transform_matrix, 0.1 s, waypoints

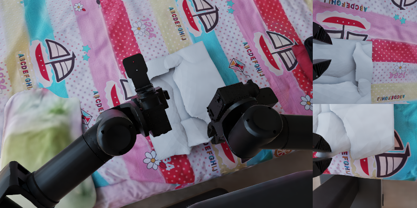R 249 -160 117, -18 12 -98, -98 0 18, 9. L 426 -12 164, 47 -8 -88, 1 -100 9, 27. Camera 160 54 929, 29 -10 -95, -34 -94 0
right matrix: -0.026 -0.983 -0.183 0.249 -0.993 0.004 0.120 -0.160 -0.117 0.185 -0.976 0.117; gripper: 0.009
left matrix: 0.881 0.005 0.473 0.426 0.048 -0.996 -0.079 -0.012 0.470 0.092 -0.878 0.164; gripper: 0.027

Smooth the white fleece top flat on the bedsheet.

right matrix: -0.028 -0.980 -0.198 0.283 -0.993 0.005 0.116 -0.163 -0.113 0.200 -0.973 0.138; gripper: 0.000
left matrix: 0.883 0.002 0.469 0.426 0.051 -0.994 -0.093 -0.012 0.467 0.106 -0.878 0.164; gripper: 0.028
